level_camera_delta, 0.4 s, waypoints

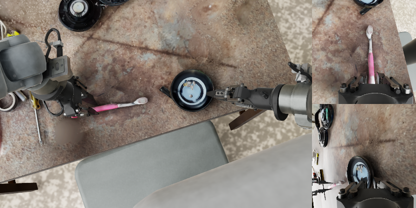R 136 990 202, -74 65 19, 64 76 -11, 16. L -148 995 168, 39 91 -12, 14 -19 -97, 25. Camera 1009, 0 98 18, 100 0 0

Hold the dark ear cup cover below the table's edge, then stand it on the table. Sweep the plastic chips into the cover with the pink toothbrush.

R518484495500500500499 L498455500500499499515
